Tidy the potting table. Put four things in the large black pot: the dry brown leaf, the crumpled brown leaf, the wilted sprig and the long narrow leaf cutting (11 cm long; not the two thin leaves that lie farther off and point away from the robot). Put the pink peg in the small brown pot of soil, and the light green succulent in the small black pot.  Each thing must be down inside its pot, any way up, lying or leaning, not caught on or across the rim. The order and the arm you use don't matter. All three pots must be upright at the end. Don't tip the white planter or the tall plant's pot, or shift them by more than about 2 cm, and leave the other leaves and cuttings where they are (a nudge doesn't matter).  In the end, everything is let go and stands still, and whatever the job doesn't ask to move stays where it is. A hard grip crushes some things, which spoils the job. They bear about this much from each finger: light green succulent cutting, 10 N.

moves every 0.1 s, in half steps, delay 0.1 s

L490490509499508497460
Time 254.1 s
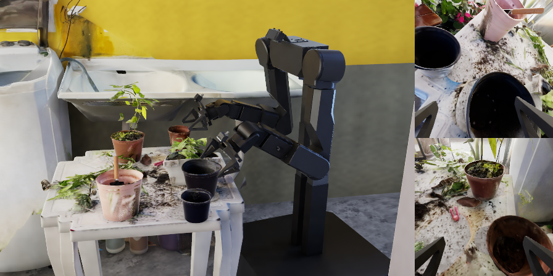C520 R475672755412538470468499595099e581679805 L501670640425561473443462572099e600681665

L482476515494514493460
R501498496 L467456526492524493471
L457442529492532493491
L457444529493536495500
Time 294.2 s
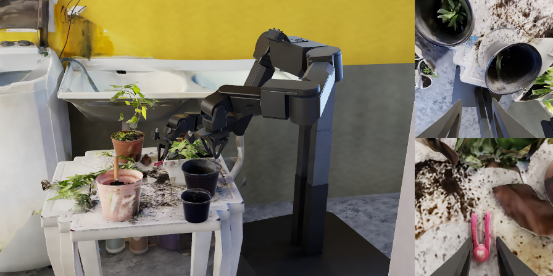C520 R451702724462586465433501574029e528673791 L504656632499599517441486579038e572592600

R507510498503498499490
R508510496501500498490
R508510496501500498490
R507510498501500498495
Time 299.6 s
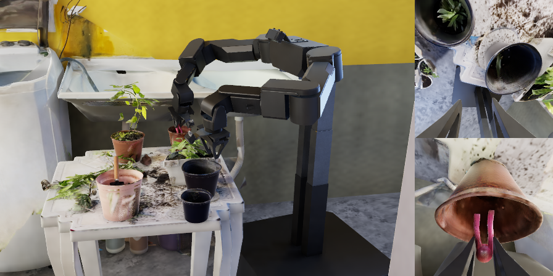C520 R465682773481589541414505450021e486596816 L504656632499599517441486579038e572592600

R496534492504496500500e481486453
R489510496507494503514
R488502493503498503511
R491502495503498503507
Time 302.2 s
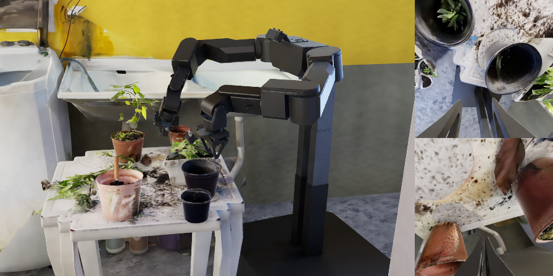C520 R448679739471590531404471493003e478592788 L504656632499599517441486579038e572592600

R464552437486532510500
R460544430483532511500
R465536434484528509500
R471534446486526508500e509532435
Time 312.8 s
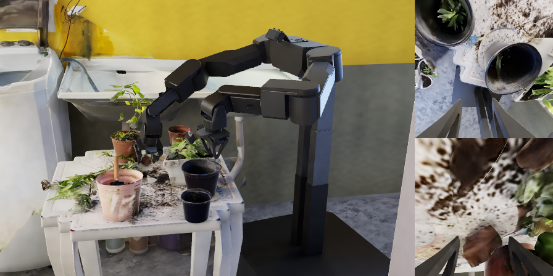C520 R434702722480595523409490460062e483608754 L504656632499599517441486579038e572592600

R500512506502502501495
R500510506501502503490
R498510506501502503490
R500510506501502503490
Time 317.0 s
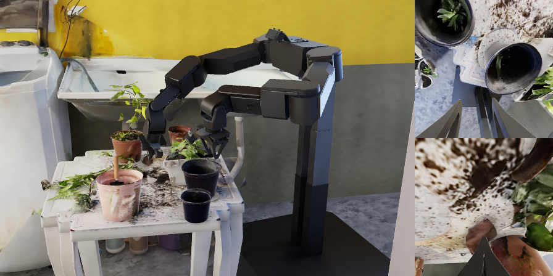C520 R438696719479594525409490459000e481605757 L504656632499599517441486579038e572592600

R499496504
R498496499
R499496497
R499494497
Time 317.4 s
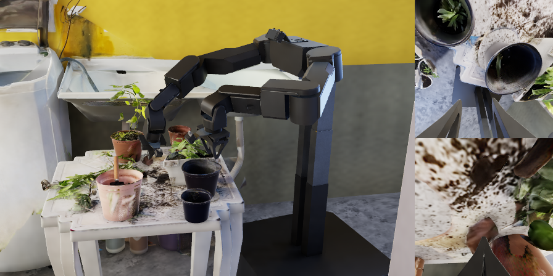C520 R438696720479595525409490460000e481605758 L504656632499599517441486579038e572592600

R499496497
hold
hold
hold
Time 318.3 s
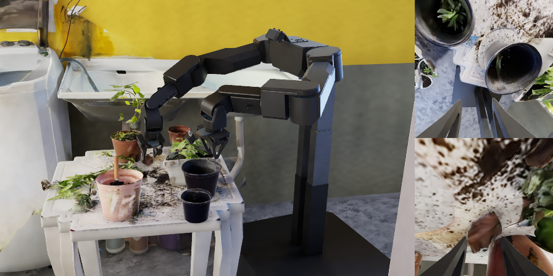C520 R438696723487596523410498455049e481604757 L504656632499599517441486579038e572592600

R497518497503498503509
R499524504
R502530507
R502528507
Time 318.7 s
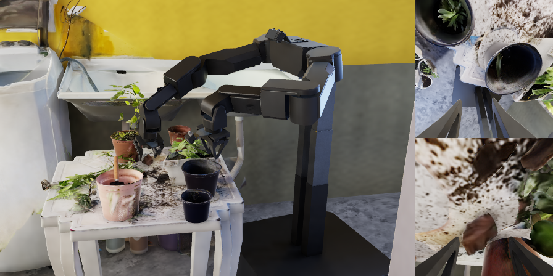C520 R436698723486596522411498454063e482605753 L504656632499599517441486579038e572592600

R504522500
R503520497
R504518500
R506518500
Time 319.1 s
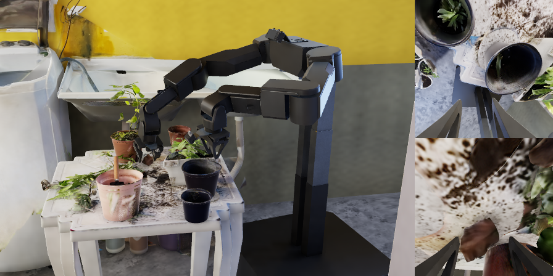C520 R436700723486596523411498455063e483607752 L504656632499599517441486579038e572592600

R506516496
R505516498
R506516496
R507514498
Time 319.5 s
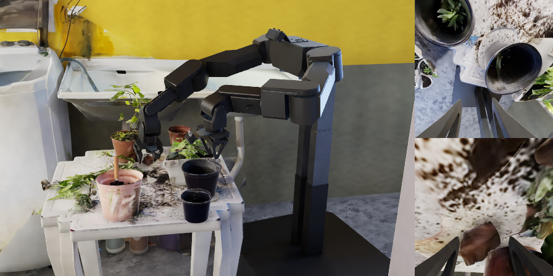C520 R435701723486596523411498455063e484608751 L504656632499599517441486579038e572592600

R505512498
R506510496
R506510496
R508510496
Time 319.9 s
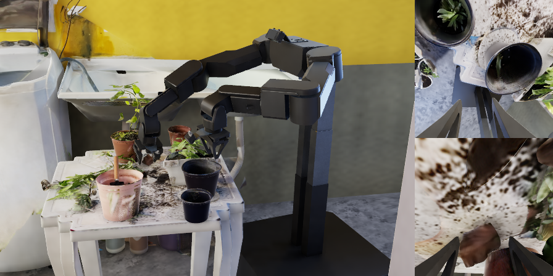C520 R435702724486596523411498455063e484608750 L504656632499599517441486579038e572592600

R508510496
R508508496
R505506498
R505506498
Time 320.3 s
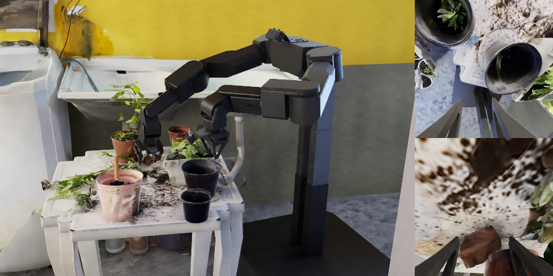C520 R436702723485596524411498454063e484609749 L504656632499599517441486579038e572592600

R505506498
R505506498
R504504500
R504506500
R505506498501500498495
R505504498501500498495
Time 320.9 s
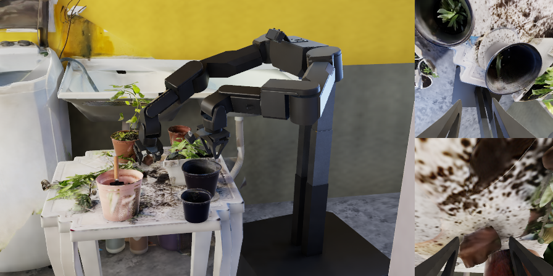C520 R436702723485596525411498454062e484609749 L504656632499599517441486579038e572592600

R505504498500500500490
R503504499498500499490
R501504498498500499490
R500500500500500500500
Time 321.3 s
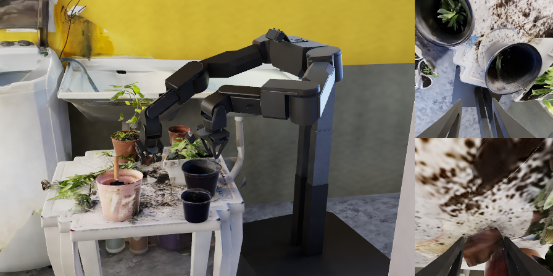C520 R436702723486595526412500453047e485609748 L504656632499599517441486579038e572592600

R500500500500500500500
R505502498
R503498499
R504496500
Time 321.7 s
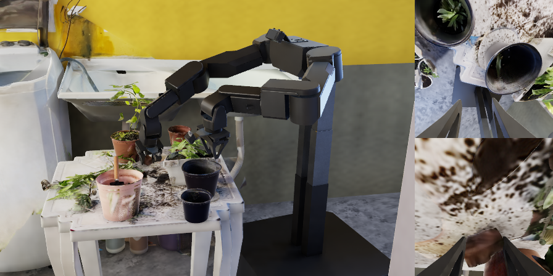C520 R436702724485595527412499453046e485609748 L504656632499599517441486579038e572592600

R504494501
R502494501
R503496497
R503494497
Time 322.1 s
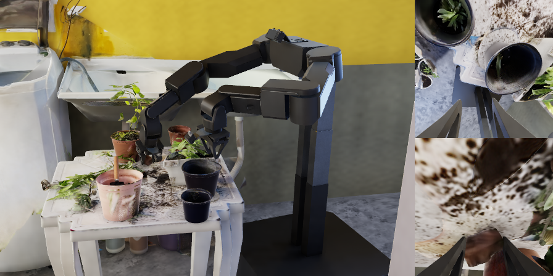C520 R436702723484595527412499452046e485609748 L504656632499599517441486579038e572592600

R499494502
R502494501
R501496496
R501496498
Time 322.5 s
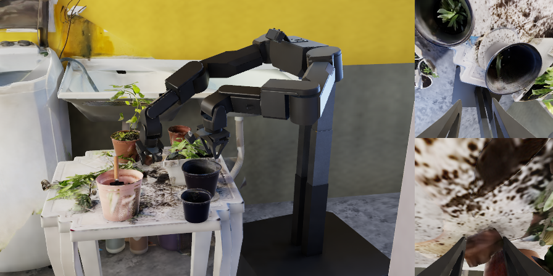C520 R436702723484595527412499452046e485609748 L504656632499599517441486579038e572592600

R501494496
R501496498
R501496498
R497494501
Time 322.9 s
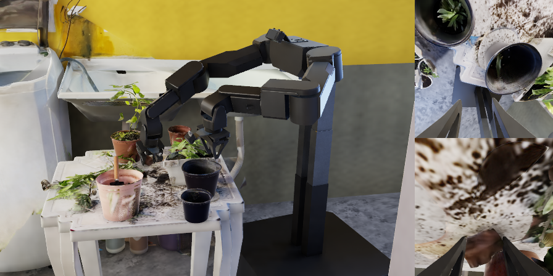C520 R437702723485595526412499452046e485609748 L504656632499599517441486579038e572592600

R498496499
hold
R497498503
R496498505
R496498505
R496500505
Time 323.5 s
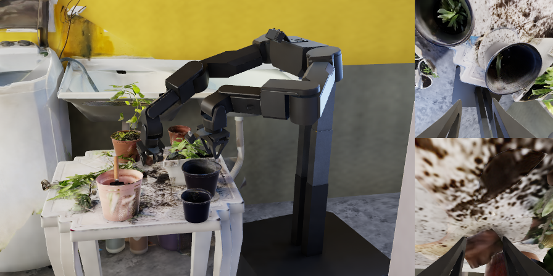C520 R437702722485596526412500452046e485609749 L504656632499599517441486579038e572592600

hold
R497498503
hold
R501496503500502500509
R507496503498506499509
R519496501493514497506
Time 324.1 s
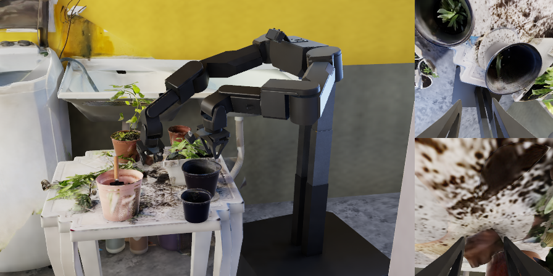C520 R438702723486596526412500453051e484609750 L504656632499599517441486579038e572592600

R525498501489520494500
R530500500488522493500
R530504499487522495500
R529506498489514494500
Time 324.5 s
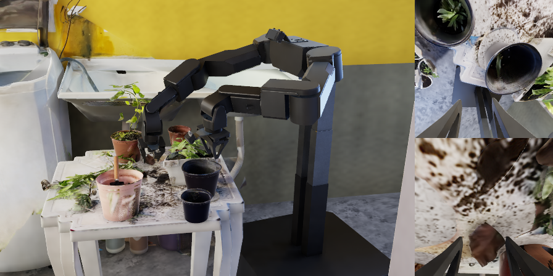C520 R440700723492598520404498471054e481608760 L504656632499599517441486579038e572592600

R530510499492512493500
R527510495491516495500
R529508498491516497500
R522508504495510496500
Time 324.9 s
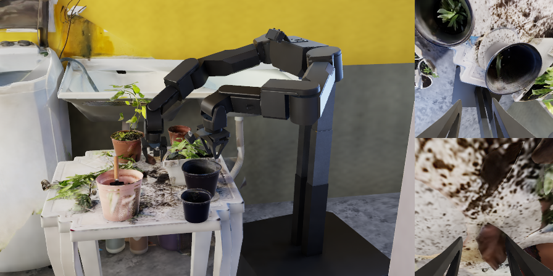C520 R444701723496599515401498483054e480609768 L504656632499599517441486579038e572592600

R523508502493510495500
R521506495491518497500e501520539
R522506498493510495500e501518532
R517510500495502496500
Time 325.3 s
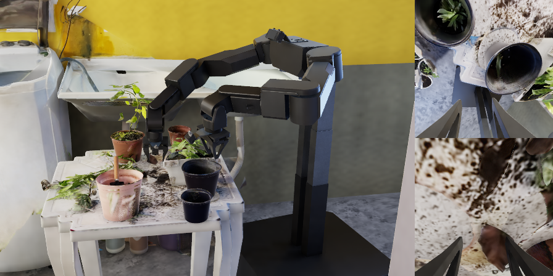C520 R446701724499599510400499493054e480611773 L504656632499599517441486579038e572592600

R510506497
R508504496
R505504498
R504504500
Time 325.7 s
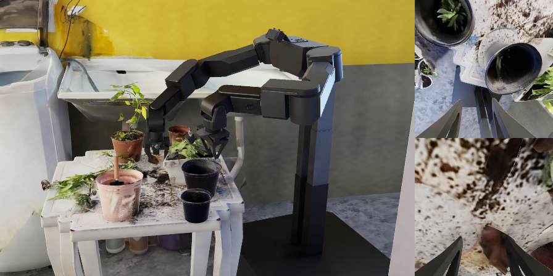C520 R447701724499599510400500492054e480612775 L504656632499599517441486579038e572592600

R504504500
R505504498
R504504500
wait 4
R500490500504498501512
R498480499506494500512
R489480500510488502508
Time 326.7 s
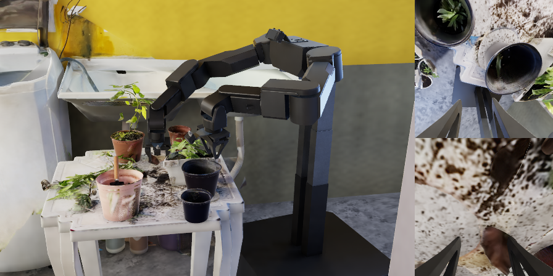C520 R448701724500599512400501490065e480612774 L504656632499599517441486579038e572592600

R478482501511484504500
R471488502512486507500
R476496495512488507500
R485506488507492505500
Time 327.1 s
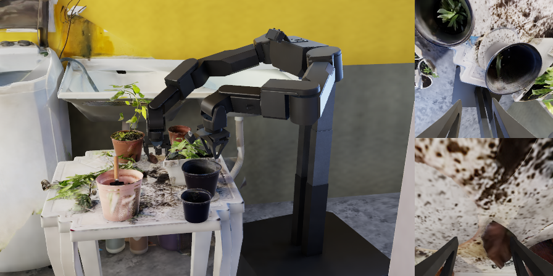C520 R446700726498598518402502481066e480610772 L504656632499599517441486579038e572592600

R486508491505496504500
R488508498
R490508498
R495512496
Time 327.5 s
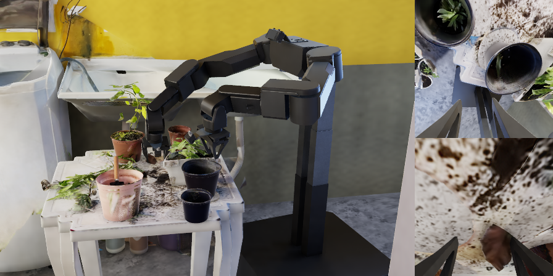C520 R444701726497598518402501480066e480611768 L504656632499599517441486579038e572592600

R499512497
R503510497496510500500
R512512496487518500500
R522512498482522496500
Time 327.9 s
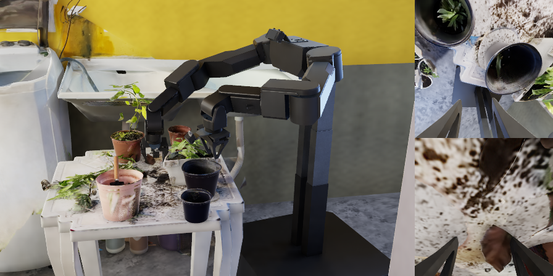C520 R443702725495598517401498485066e480611769 L504656632499599517441486579038e572592600

R527512502479520492500
R522512504489510494500
R518512503
R513510499
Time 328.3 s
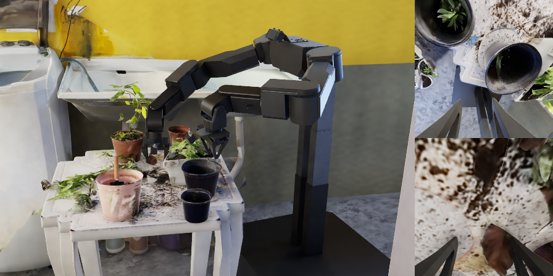C520 R445702724498600506400498496066e480613776 L504656632499599517441486579038e572592600

R513510499
R513510499
R513510499
R513510499
R511510498
R520510497
R527510495
R536510494
R540510496
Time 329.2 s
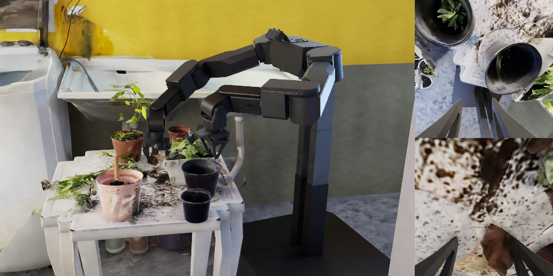C520 R447702723498600507400498497066e480613777 L504656632499599517441486579038e572592600

R542510496
R541510494
R534510495
R527510497
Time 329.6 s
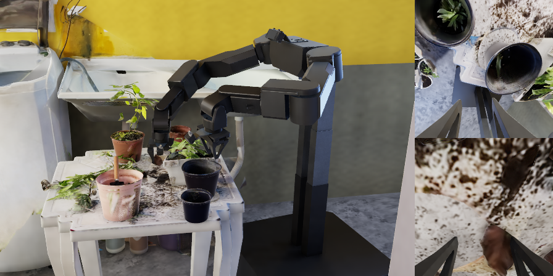C520 R452702722498600507400498497066e480613779 L504656632499599517441486579038e572592600

R519496501
R514482503
R507466503
R497452503
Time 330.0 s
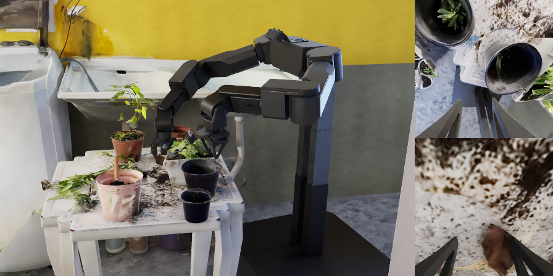C520 R457701723501600508400501495066e480613781 L504656632499599517441486579038e572592600

R488458498
R481468493496502505500
R487482495
R490486498
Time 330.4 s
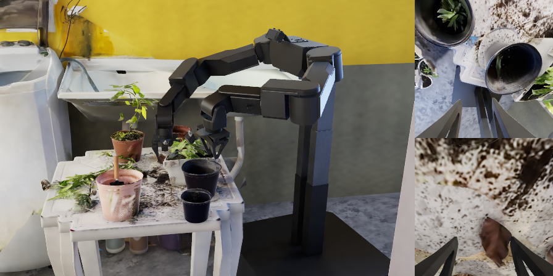C520 R456697723501600507400501495066e480611783 L504656632499599517441486579038e572592600

R490486498
R487488500
R489488500
R492490499
